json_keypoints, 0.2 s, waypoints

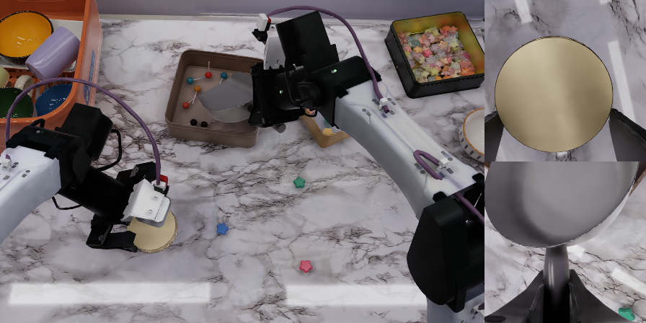R 431 -14 138, 39 52 -76, 45 -83 -33, 15. L 242 168 88, -14 -65 -75, -98 21 1, 82. Camera -5 -1 849, 44 1 -90, 4 -100 1
{"right": {"points": [384.6, -75.9, 230.1, 423.4, 0.4, 144.3, 438.9, -28.4, 132.7]}, "left": {"points": [259.7, 245.9, 178.2, 192.6, 178.7, 88.9, 292.3, 157.6, 88.0]}}

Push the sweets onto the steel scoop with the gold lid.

{"right": {"points": [397.3, -67.9, 242.4, 434.8, -4.9, 146.8, 443.1, -22.1, 140.8]}, "left": {"points": [259.7, 245.9, 178.2, 212.2, 174.6, 88.7, 272.7, 161.7, 88.1]}}
